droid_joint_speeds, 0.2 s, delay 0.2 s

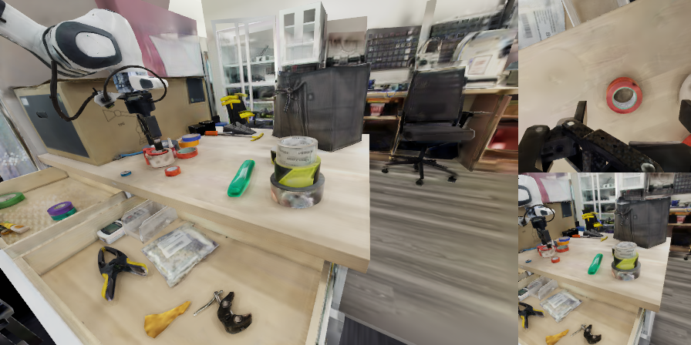R joints 9 21 -13 -105 5 128 17, 640 -34 107, 1 -2 -100, 40 91 -2, 88. Camera 269 -600 281, 79 42 -44, 43 -90 -7

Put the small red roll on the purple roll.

[0.01, -0.01, 0.00, -0.02, 0.01, 0.02, 0.00, 0.00]
